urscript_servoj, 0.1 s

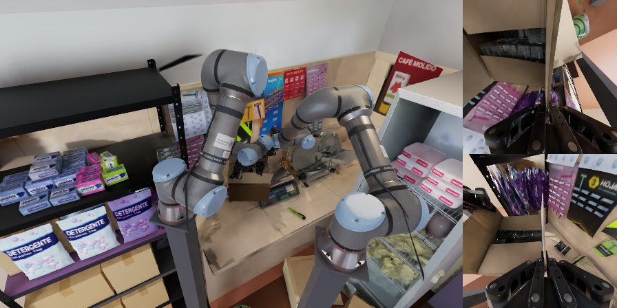R joints -63 -151 -82 -30 133 -74, 627 65 -126, -23 64 -73, 96 25 -8, 4. L joints -107 -127 -130 -22 121 53, 386 194 -121, 1 53 -85, -95 -25 -17, 5. Camera -538 -82 748, 77 23 -60, 29 -96 0
servoj([-1.1046, -2.6388, -1.4357, -0.5294, 2.3147, -1.2919]) # right
rq_move(244) # right
servoj([-1.8631, -2.2173, -2.2748, -0.3893, 2.1134, 0.9200]) # left
rq_move(242) # left

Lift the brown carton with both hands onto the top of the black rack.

servoj([-1.1107, -2.5865, -1.4629, -0.5445, 2.3137, -1.2791]) # right
rq_move(255) # right
servoj([-1.8636, -2.1461, -2.2651, -0.4765, 2.1135, 0.9384]) # left
rq_move(255) # left
